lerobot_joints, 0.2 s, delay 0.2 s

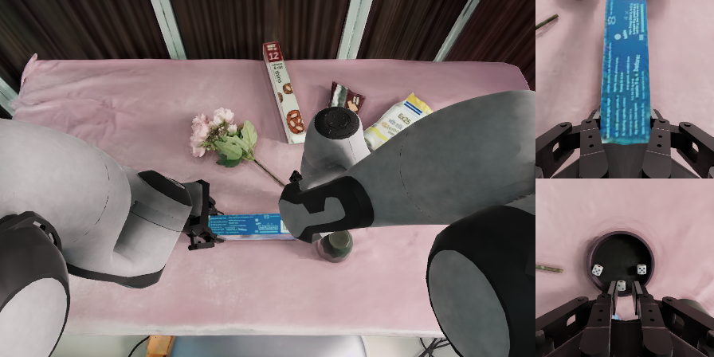R joints -5 16 17 -145 -12 160 8, 439 -135 44, -1 1 -100, -50 -87 0, 18. L joints -11 17 -5 -148 -78 152 103, 386 89 25, 0 -50 -86, -100 -1 0, 43. Camera 128 -33 872, 41 1 -91, -3 -100 -2
{"right_j1.pos": -4.6, "right_j2.pos": 16.3, "right_j3.pos": 16.7, "right_j4.pos": -145.1, "right_j5.pos": -12.1, "right_j6.pos": 159.8, "right_j7.pos": 7.8, "right_grip.pos": 21, "left_j1.pos": -11.0, "left_j2.pos": 17.0, "left_j3.pos": -5.0, "left_j4.pos": -147.5, "left_j5.pos": -78.0, "left_j6.pos": 151.8, "left_j7.pos": 102.9, "left_grip.pos": 50}

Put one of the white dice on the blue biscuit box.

{"right_j1.pos": -3.5, "right_j2.pos": 17.9, "right_j3.pos": 15.5, "right_j4.pos": -143.7, "right_j5.pos": -13.1, "right_j6.pos": 160.3, "right_j7.pos": 8.6, "right_grip.pos": 21, "left_j1.pos": -11.0, "left_j2.pos": 17.0, "left_j3.pos": -5.0, "left_j4.pos": -147.5, "left_j5.pos": -78.0, "left_j6.pos": 151.8, "left_j7.pos": 102.9, "left_grip.pos": 51}
